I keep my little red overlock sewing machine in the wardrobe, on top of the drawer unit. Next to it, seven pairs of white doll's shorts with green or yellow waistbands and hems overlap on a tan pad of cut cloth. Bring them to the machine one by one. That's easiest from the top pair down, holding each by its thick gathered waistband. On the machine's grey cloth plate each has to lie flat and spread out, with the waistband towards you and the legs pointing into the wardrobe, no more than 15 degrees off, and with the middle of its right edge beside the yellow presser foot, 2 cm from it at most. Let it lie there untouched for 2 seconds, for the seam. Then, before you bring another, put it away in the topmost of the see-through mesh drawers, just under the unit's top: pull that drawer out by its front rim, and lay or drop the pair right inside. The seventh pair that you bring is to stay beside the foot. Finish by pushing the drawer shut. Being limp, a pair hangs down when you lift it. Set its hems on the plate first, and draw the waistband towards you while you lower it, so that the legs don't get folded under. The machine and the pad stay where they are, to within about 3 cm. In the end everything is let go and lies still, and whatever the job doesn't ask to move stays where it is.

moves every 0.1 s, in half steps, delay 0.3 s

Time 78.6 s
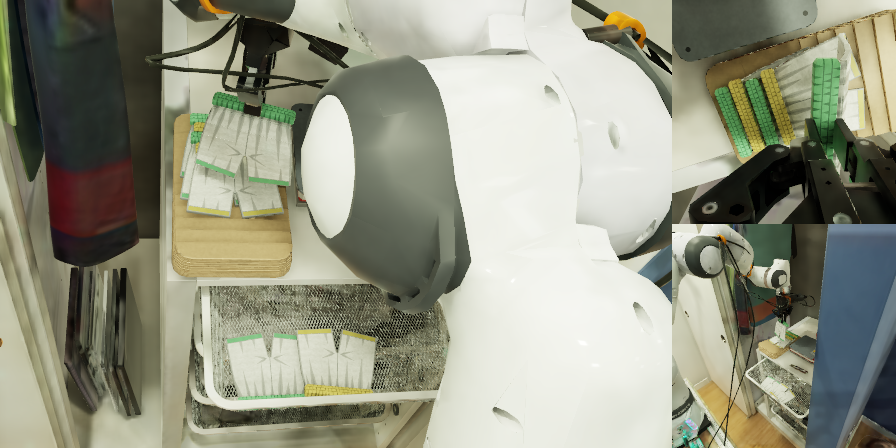C554 R513675419503600498467499405017e538565312

R514480559507628505490
R515486561505628506490
R511490559505618506490
R511492559505610506490
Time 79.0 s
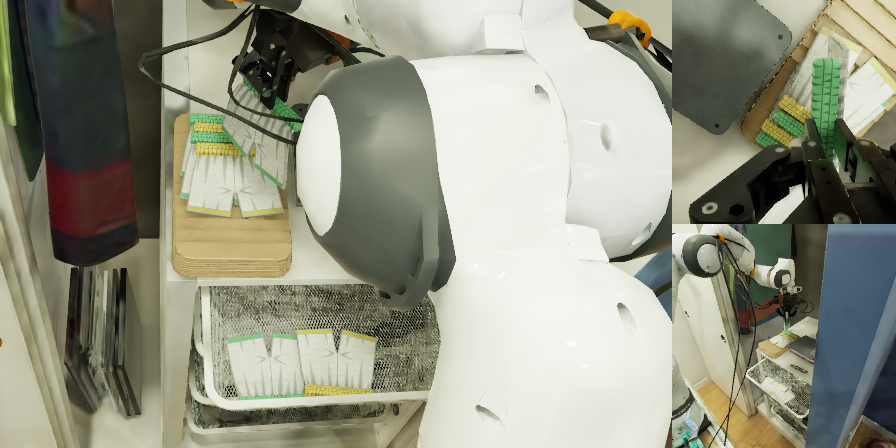C554 R518672422503600498416502445017e537565312

R509494556504592505490
R506494553504578505490
R515496561504582505490
R528496566505590506490
